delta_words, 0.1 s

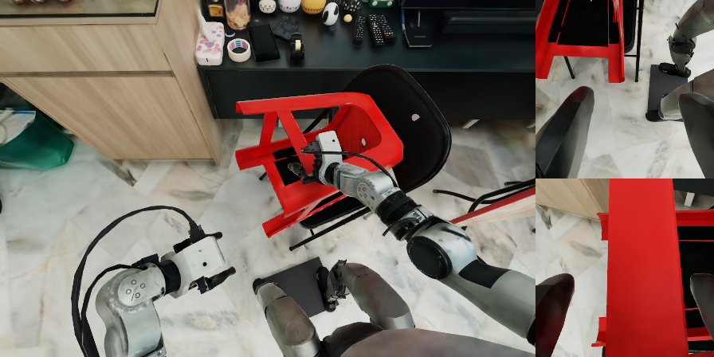R 111 589 270, -42 73 54, 90 24 37, 75. L -81 482 32, 58 74 34, 43 7 -90, 59. Camera 888, 1 93 36, 100 -1 0

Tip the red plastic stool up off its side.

R right 2 down 7 away 2 tipaway 0 close 40 L right 0 tipaway 0 close 1
